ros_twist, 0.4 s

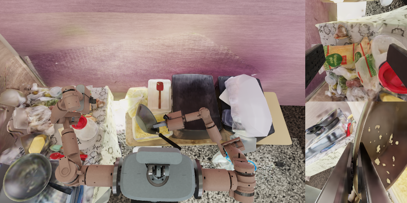R 341 16 375, -16 94 -28, 85 -1 -53, 3. L 423 424 484, 26 3 -96, -96 -8 -26, 82. Camera -94 19 1506, 48 2 -88, 3 -100 0

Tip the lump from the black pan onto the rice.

right_twist: {linear: {x: 0.023, y: -0.039, z: -0.016}, angular: {x: 0.08, y: 0.02, z: -0.07}}
right_gripper: {position: 0.000}
left_twist: {linear: {x: 0.000, y: 0.000, z: 0.000}, angular: {x: 0.00, y: 0.00, z: 0.00}}
left_gripper: {position: 0.082}
